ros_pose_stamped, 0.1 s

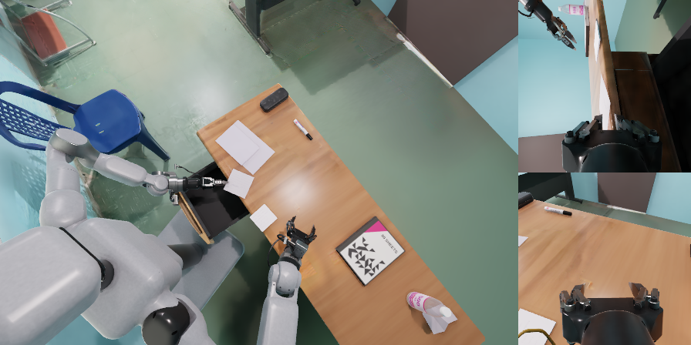R 478 -370 72, 73 11 -67, 15 -99 0, 77. L 413 2 2, 65 -74 -18, -12 13 -98, 21. Camera 307 -264 1138, 20 15 -97, 61 -80 0
right_pose: {position: {x: 0.4780, y: -0.3697, z: 0.0724}, orientation: {x: -0.912, y: -0.067, z: -0.404, w: 0.031}}
right_gripper: {position: 0.0774}
left_pose: {position: {x: 0.4135, y: 0.0024, z: 0.0018}, orientation: {x: -0.271, y: 0.718, z: -0.599, w: 0.227}}
left_gripper: {position: 0.0210}

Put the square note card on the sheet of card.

right_pose: {position: {x: 0.4779, y: -0.3697, z: 0.0724}, orientation: {x: -0.912, y: -0.067, z: -0.404, w: 0.030}}
right_gripper: {position: 0.0771}
left_pose: {position: {x: 0.4148, y: 0.0012, z: 0.0064}, orientation: {x: -0.271, y: 0.716, z: -0.602, w: 0.228}}
left_gripper: {position: 0.0000}
